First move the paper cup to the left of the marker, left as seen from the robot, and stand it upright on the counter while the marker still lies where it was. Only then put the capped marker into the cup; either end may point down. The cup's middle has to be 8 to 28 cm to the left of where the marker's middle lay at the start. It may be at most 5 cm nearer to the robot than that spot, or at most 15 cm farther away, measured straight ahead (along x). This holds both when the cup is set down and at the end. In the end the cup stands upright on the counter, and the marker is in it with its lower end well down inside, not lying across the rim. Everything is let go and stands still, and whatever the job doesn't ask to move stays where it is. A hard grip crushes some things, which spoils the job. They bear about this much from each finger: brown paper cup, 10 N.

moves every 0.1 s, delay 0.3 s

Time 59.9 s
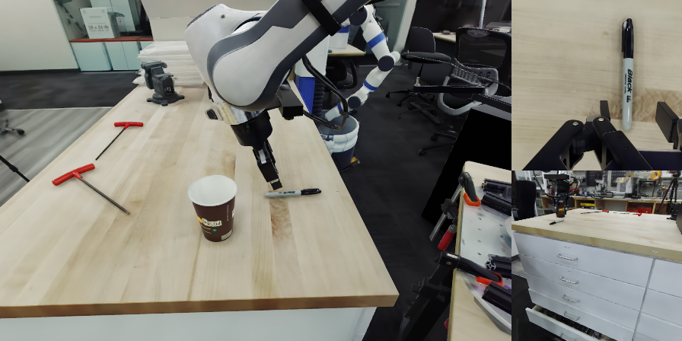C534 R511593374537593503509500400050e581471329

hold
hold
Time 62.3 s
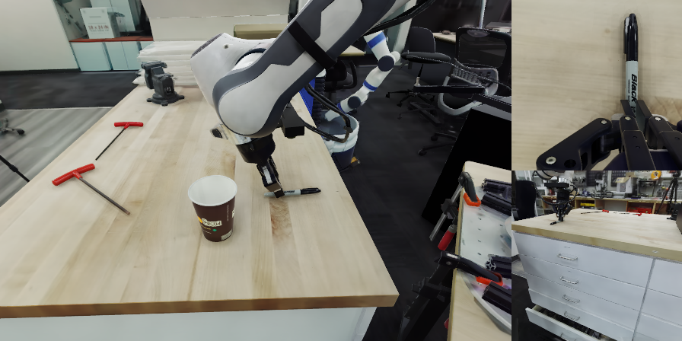C534 R513602374539592504509501400010e578475328

R498498497
R498491497
R497470496
R496450494
R498453495
R502462497
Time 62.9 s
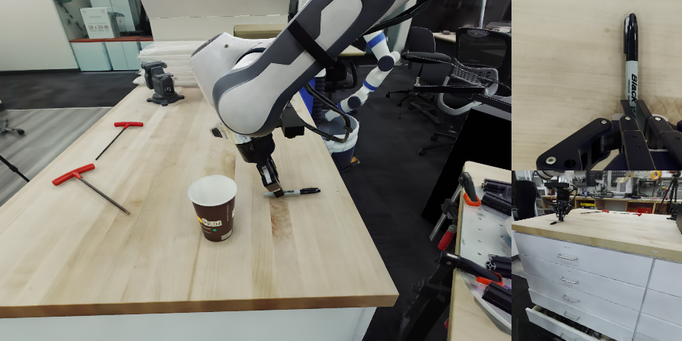C534 R513602374538592504509501400010e578474328

R506477499
R508488501502499497490
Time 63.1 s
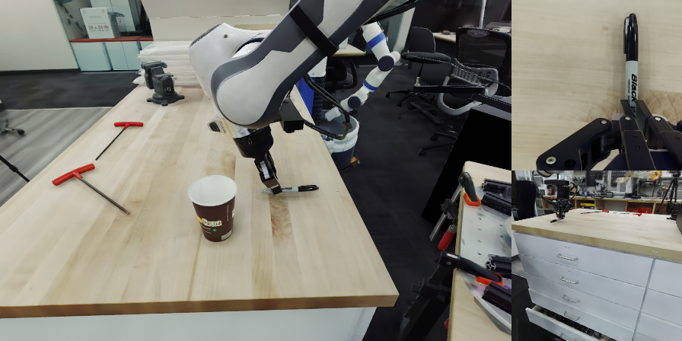C534 R511597373537593503509500400010e580472329

R508495501502499497490
R505498500
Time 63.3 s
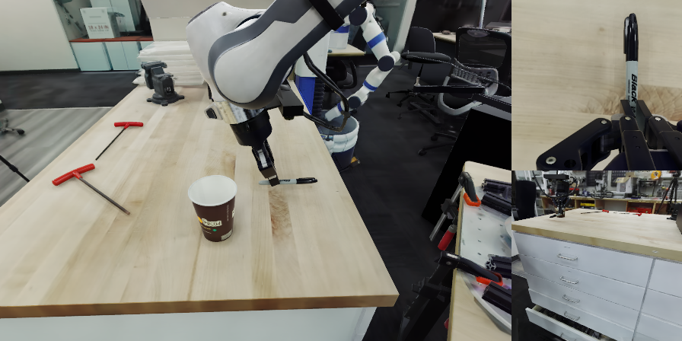C534 R510592373535594502509499400010e582469330

R503499500
hold
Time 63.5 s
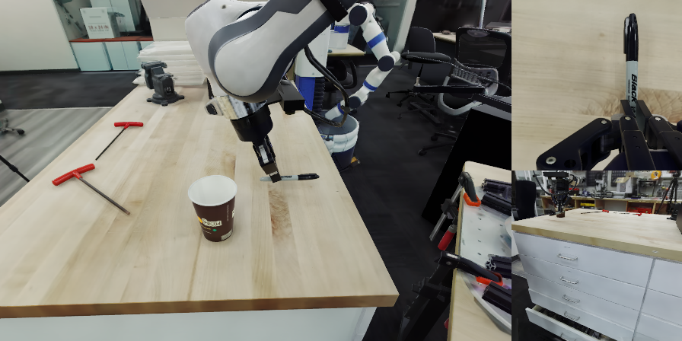C534 R511590373537593503509499400010e583468330

hold
hold
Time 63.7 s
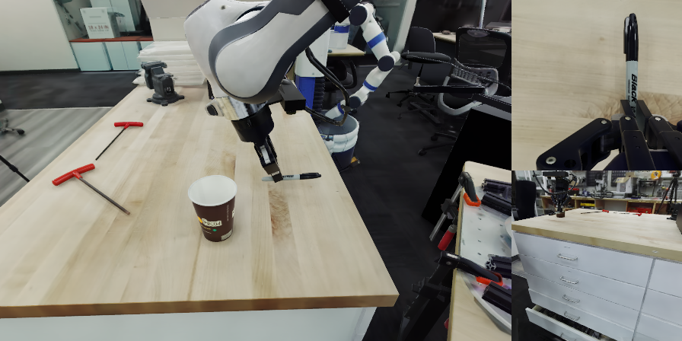C534 R511590373538593503509500400010e583468329

hold
hold
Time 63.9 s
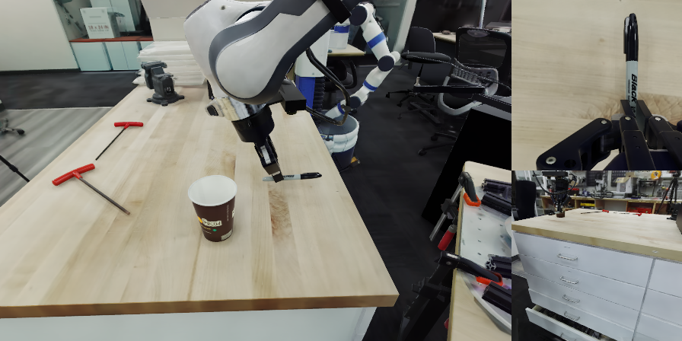C534 R512590373538592504510500400010e583468329

hold
R494489494496497507490
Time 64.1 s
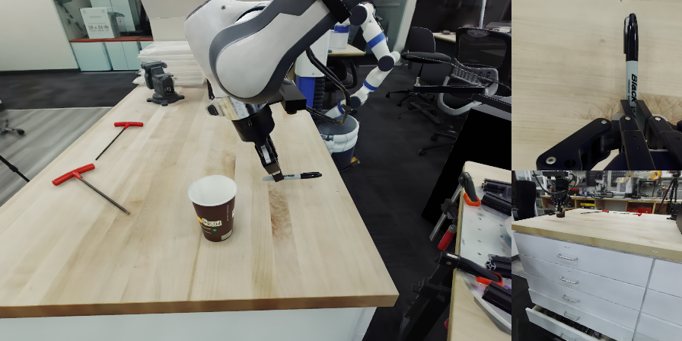C534 R512590373538592504509500400010e583468329

R488478489493493513490
R483468485490489519490
R482461481487487522490
R482458478485486524490
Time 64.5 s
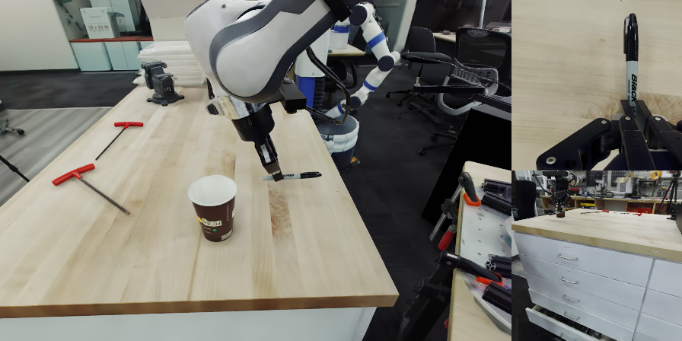C534 R511589373536593504510500401010e584467329

R482459476484486525490
R482460475484486525490
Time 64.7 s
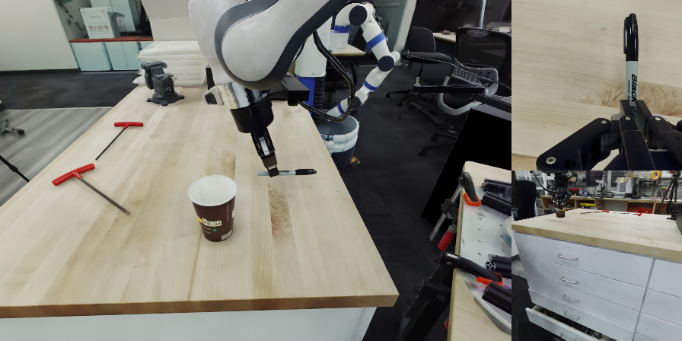C534 R508584372529596503516498401010e587463330

R482461476484486525490
R481461478485486525490
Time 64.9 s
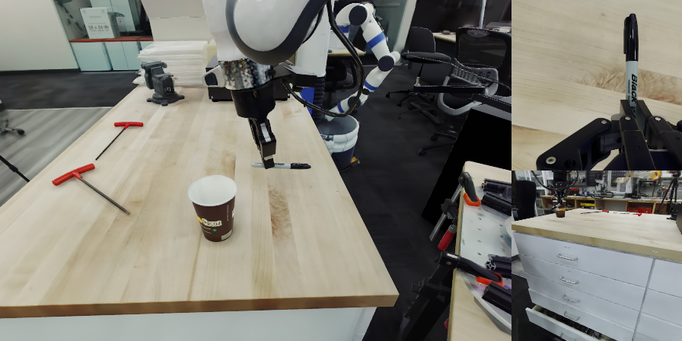C534 R505578370518598499523494403010e593458333

R480461480486486525490
R479461481486486525490
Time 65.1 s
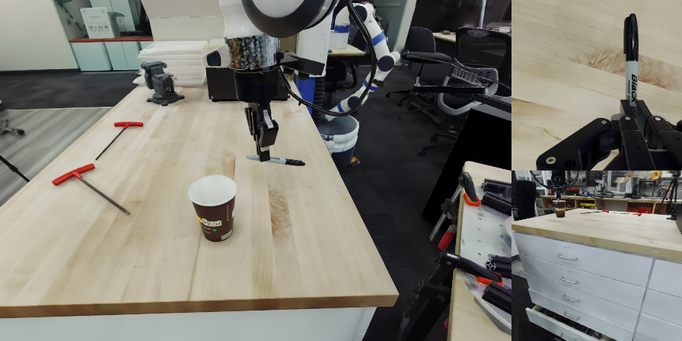C534 R502572366507599492530491405010e599454335

R479461482486486526490
R476462481487486526490
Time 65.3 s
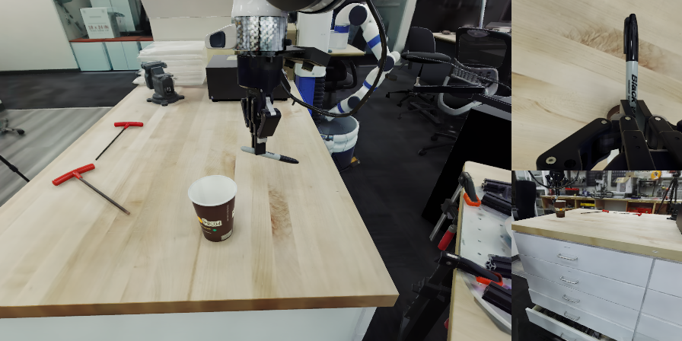C534 R499566363497599485538488408010e604451338

R475464481488487526490
R471470479489487525490
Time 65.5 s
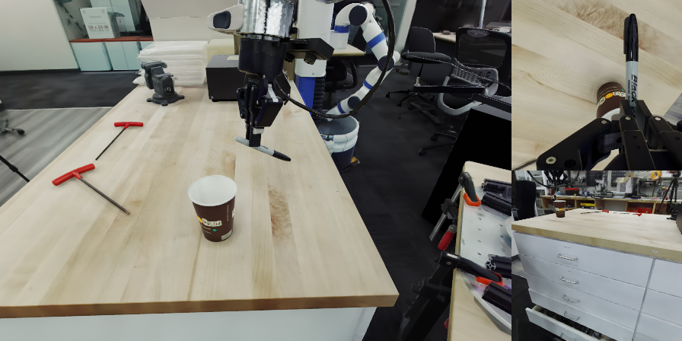C534 R496560360487597478546486412010e609448340

R468475477489487525490
R464482477489487525490
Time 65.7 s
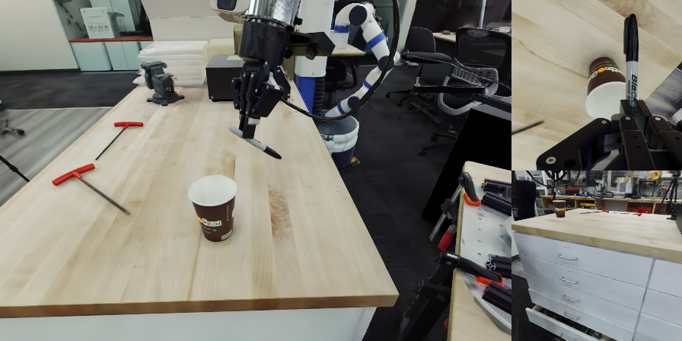C534 R493554356477593470554486417010e612447341

R461488477490488525490
R458497478490488525490
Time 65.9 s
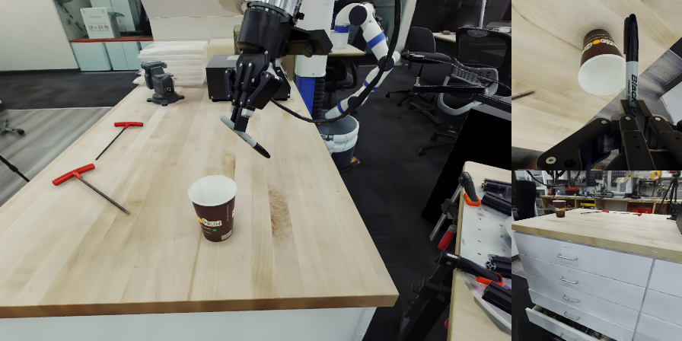C534 R490549352469587461561487422010e614446342

R456505479490488524490
R463524488494492517490
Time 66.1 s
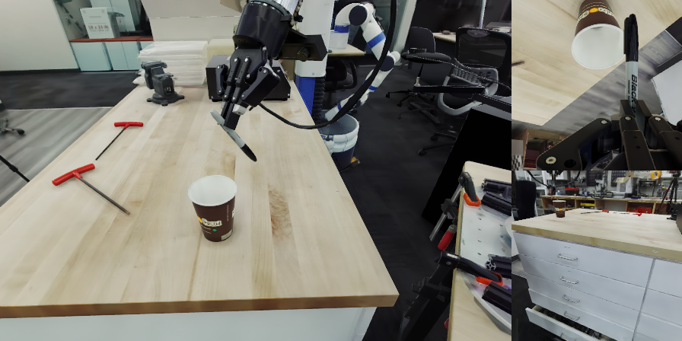C534 R487547348464582455566489426010e614446342

R469539497498495510490
R476543503500498506490
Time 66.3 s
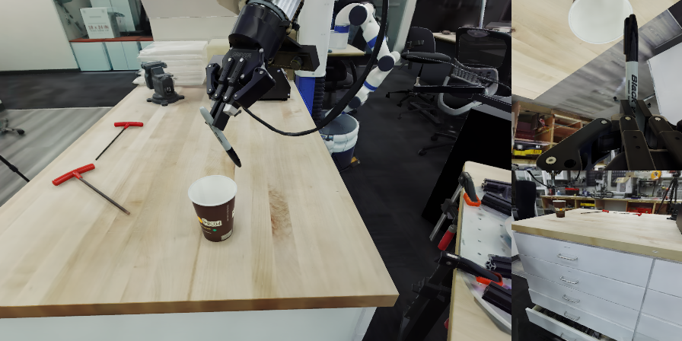C534 R482544342456572446573493432010e612447342

R481546506501499504490
R484545508500500504490
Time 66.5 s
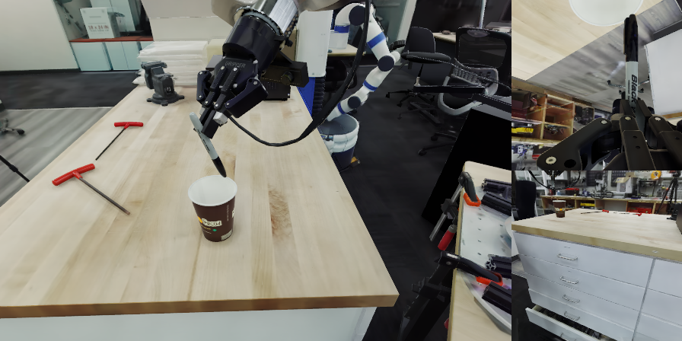C534 R479545340453567442576496435010e609448341

R485542510500501503490
R486532510500501503490
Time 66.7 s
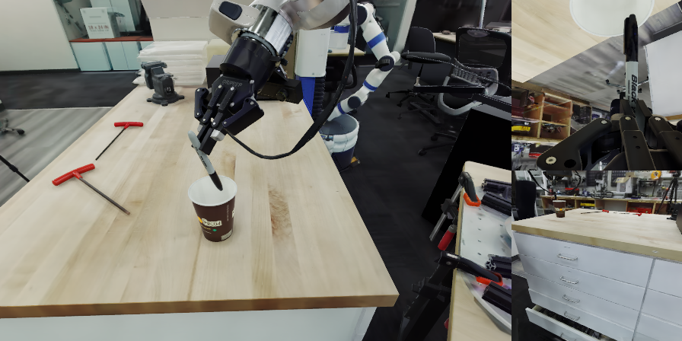C534 R478552339453566441577497436010e604450341

R486527510501501503490
R486524509500501504490
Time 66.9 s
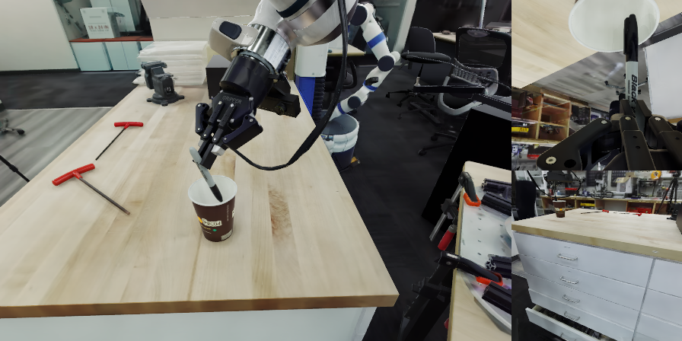C534 R477560338453566441577497437010e600453340

R486522509500501504490
R487522509500501504490
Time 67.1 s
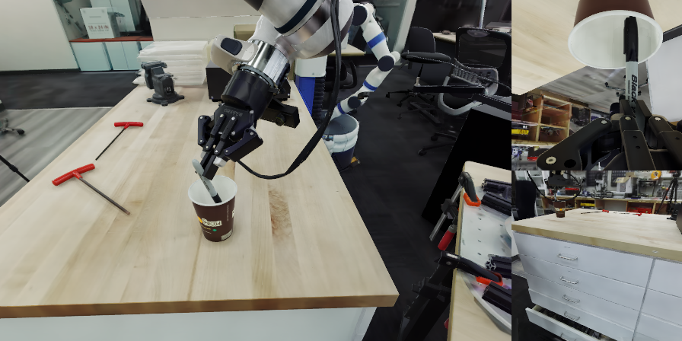C534 R478565339454566441577497436010e598454340

R487520509501501503490
R487518508501501503490
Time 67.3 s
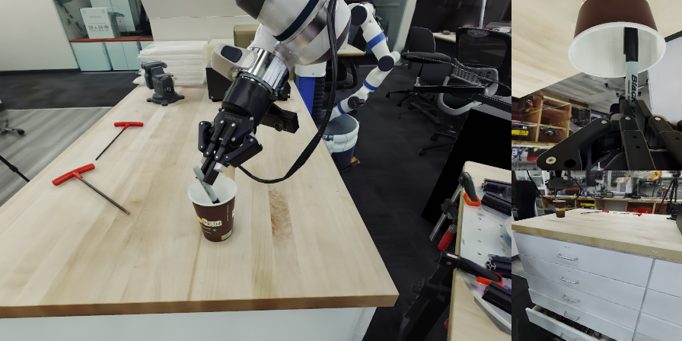C534 R477567339453566441577497437010e596455340

R487516508500501503490
R487515509500501504490
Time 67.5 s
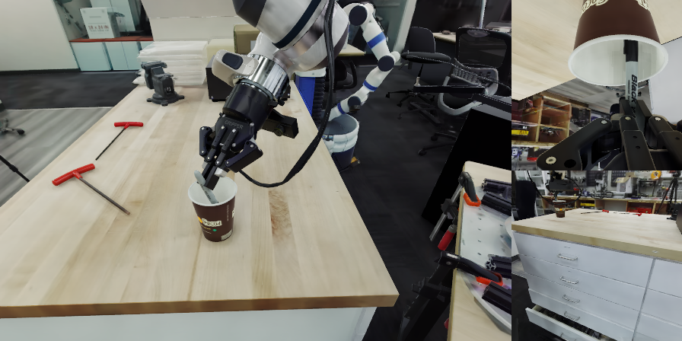C534 R478570339453566441577497437010e595456340

R487516509500501504490
R487514509500501503490
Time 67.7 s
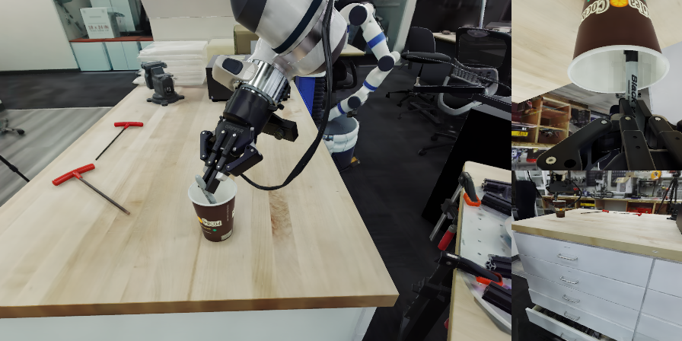C534 R478572339454566441577497437010e594457340

R487511508500501503490
R487508508500501503490
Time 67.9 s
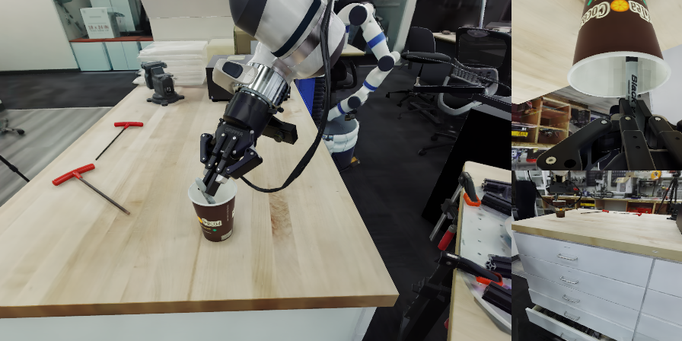C534 R477573339454566441577498437010e593458340

R487506507500501503490
R488506508500501503490
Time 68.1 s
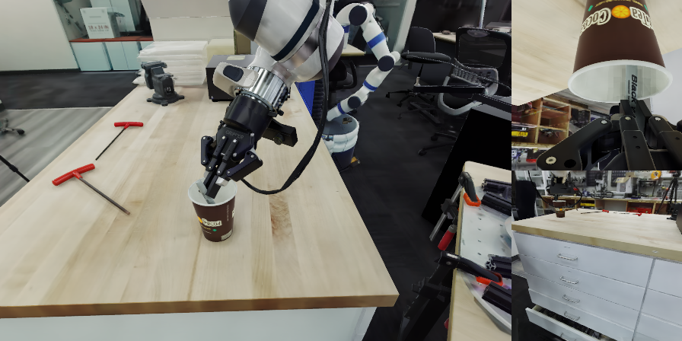C534 R478574339454566441577497437010e592458340

R488506508500501503490
R490506507500501503490
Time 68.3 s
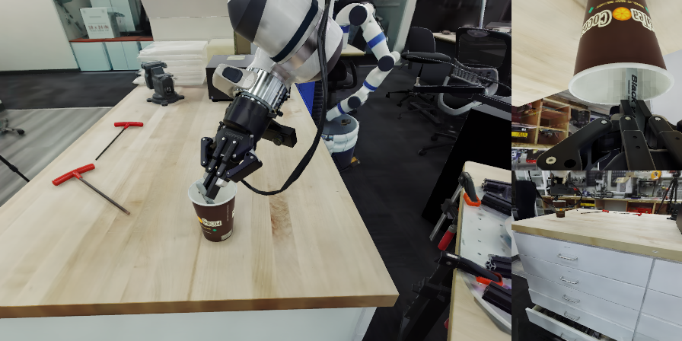C534 R477575339454566441578497437010e592459340

R493505505
R496503502
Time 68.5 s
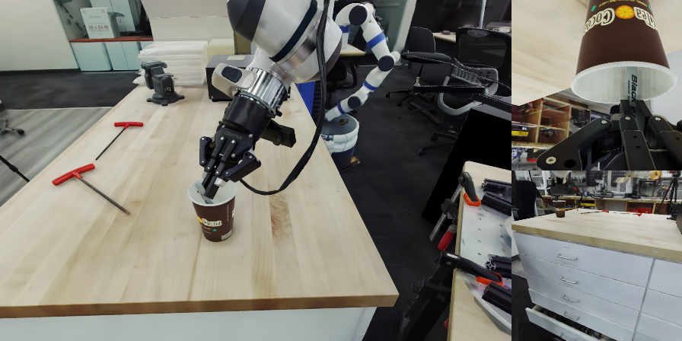C534 R476575340453565441577498437010e592459340

hold
R500498499
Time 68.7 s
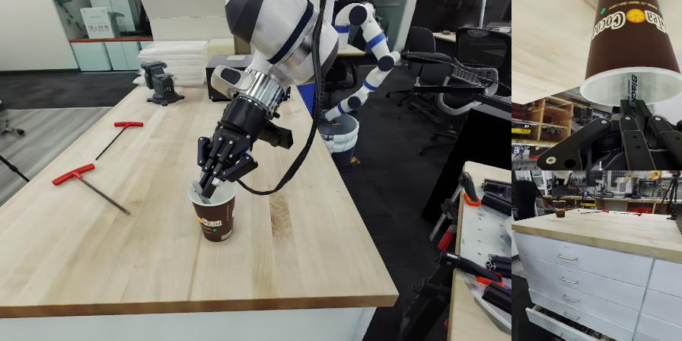C534 R475576341452565441577499436010e590460341

R501498499
R502498499
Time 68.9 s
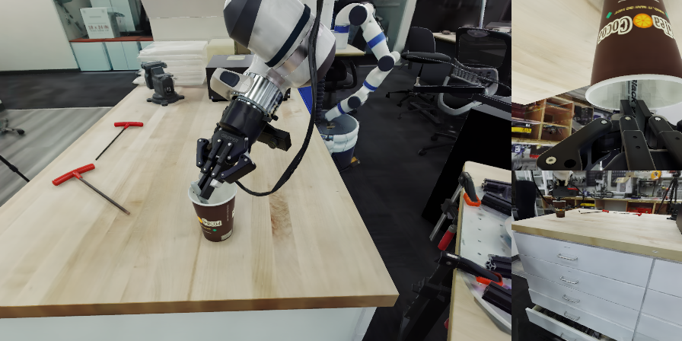C534 R474577342451564441577500436010e589461341

R502499499
R502499499
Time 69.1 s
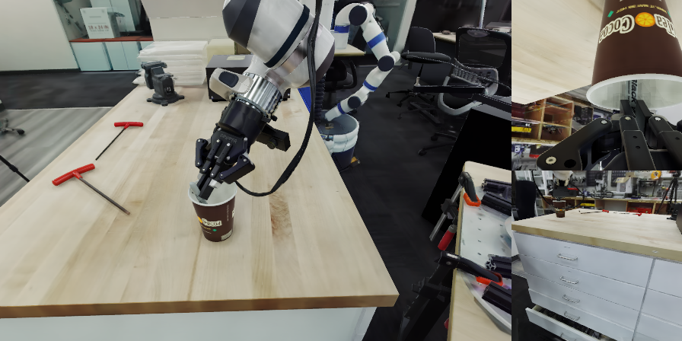C534 R474576342451564441577500436010e589461341

R502499499
R502499499
R502499499
R502499500
R502499500
R502499500
R502499500
R502499500
R502499500
R502499500
R502499500
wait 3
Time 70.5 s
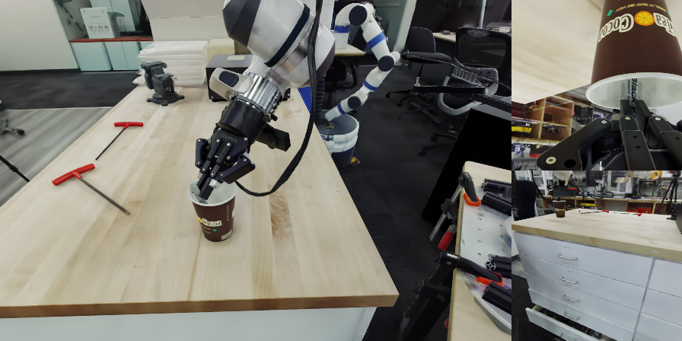C534 R474576341451564441577500436010e589461341

hold
hold
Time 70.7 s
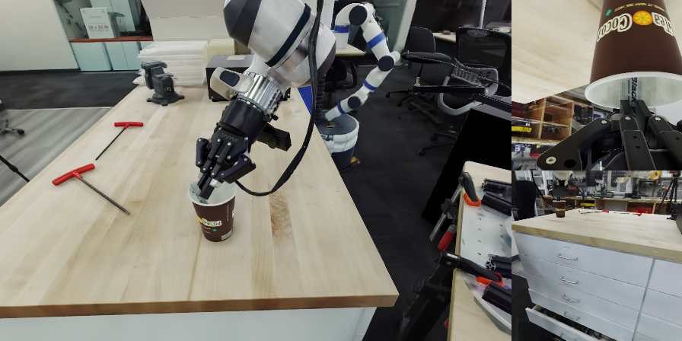C534 R474576341451564441577500436010e590460341

R500501500501500500524
R500501500501500500524
R499500500501500500524
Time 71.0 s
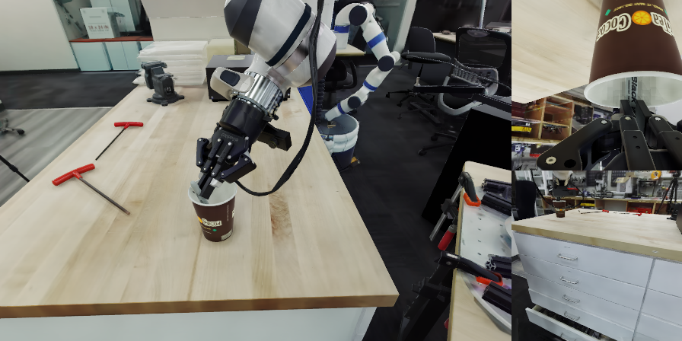C534 R474576341451564441577500436010e590460341

R499500500501500500513
R500501501
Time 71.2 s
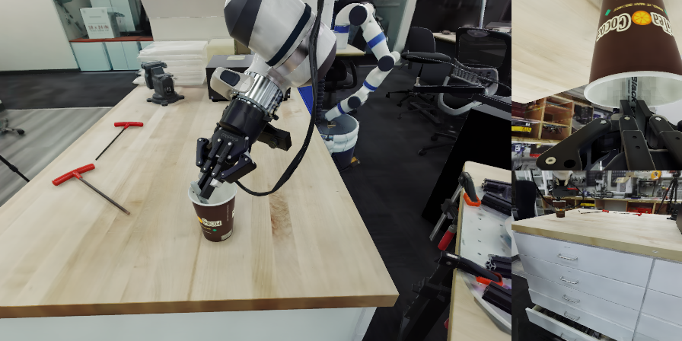C534 R474576341451564441577500436016e590460341

R500501501
hold
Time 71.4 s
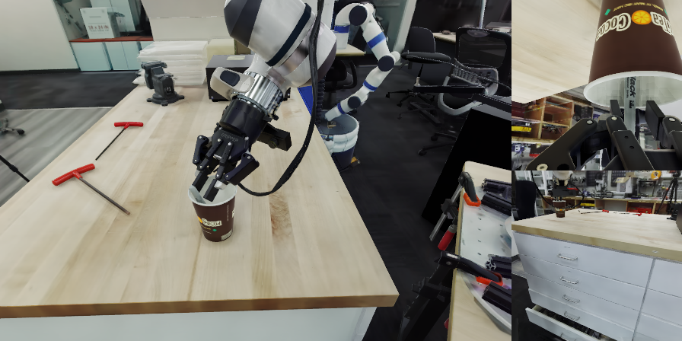C534 R474576341451564441577500436030e590460341

hold
hold
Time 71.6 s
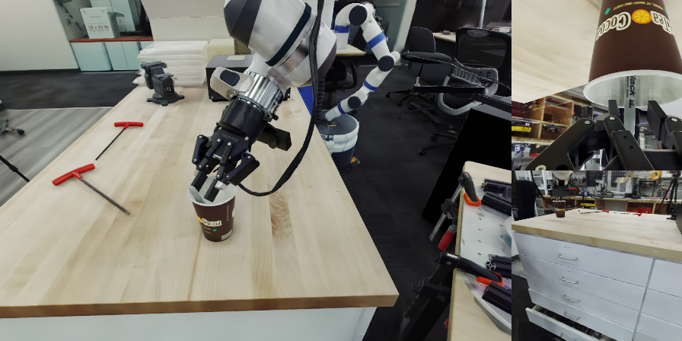C534 R474576341451564441577500436034e590460341

hold
hold
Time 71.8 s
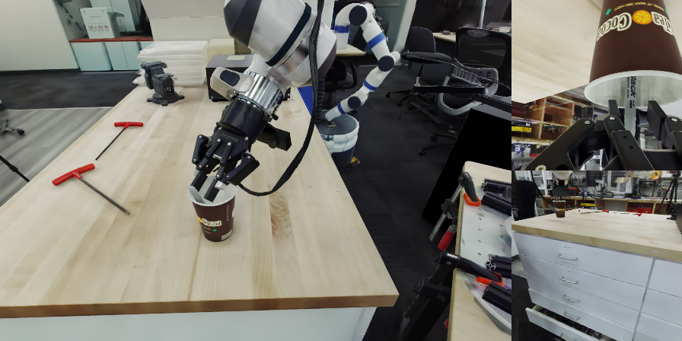C534 R474576341451564441577500436034e590460341

hold
R505487506
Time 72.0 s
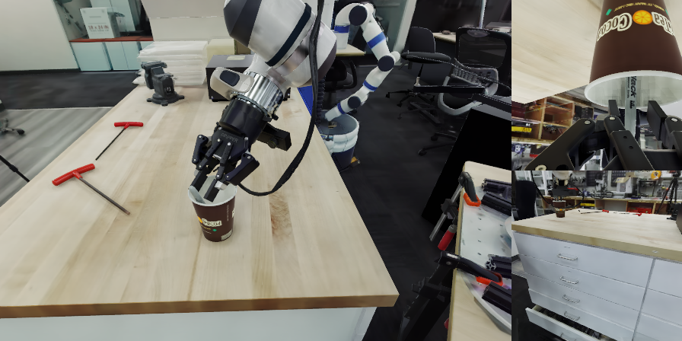C534 R474576341451564441577500436034e590460341

R509474511
R515456518500500500540
R521442522499500499540
R519453515498500498540
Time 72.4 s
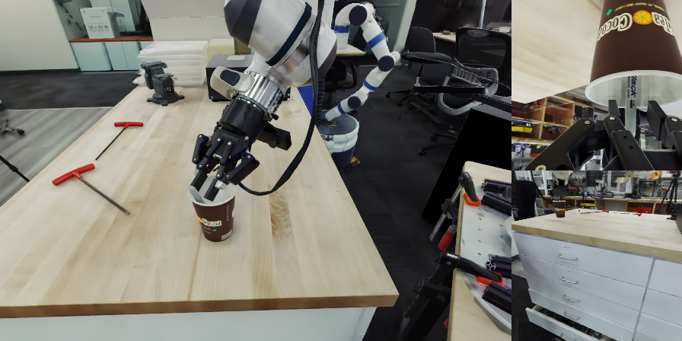C534 R474575342451564442577501436034e591460341

R516469507497500498540
R512487500497500497531
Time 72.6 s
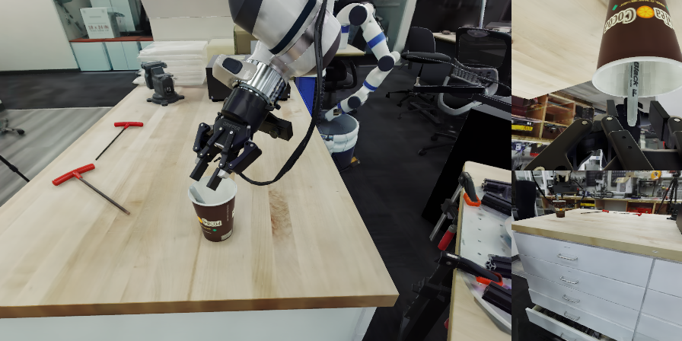C534 R475572344450565442577502436038e592458342

R508500497497499497522
R505504497497499497512
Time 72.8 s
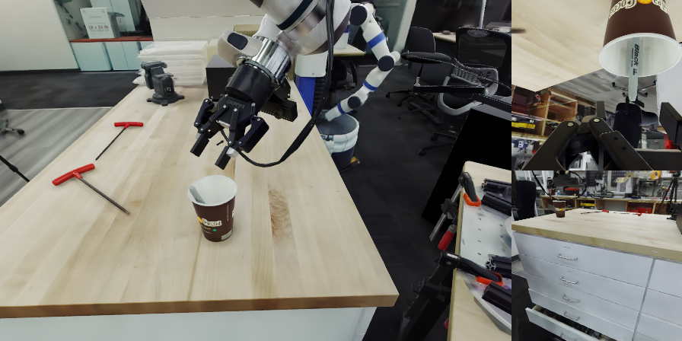C534 R477562349449565443576504436062e599454343

R503503497498499497500
R501501499498499497500
